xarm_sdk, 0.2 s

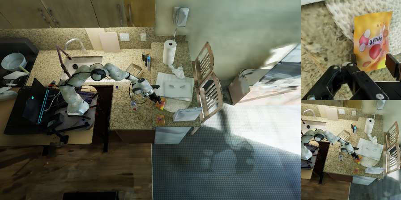R 806 -106 154, 44 -32 -84, 68 -48 55, 53. Camera 601 -813 1644, 8 45 -89, 99 -17 0
arm.set_servo_cartesian([806.1, -105.8, 154.0, 146.7, 0.3, 54.4])
arm.set_gripper_position(511)

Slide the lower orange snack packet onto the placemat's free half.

arm.set_servo_cartesian([838.9, -116.1, 147.7, 146.3, 0.3, 57.3])
arm.set_gripper_position(517)
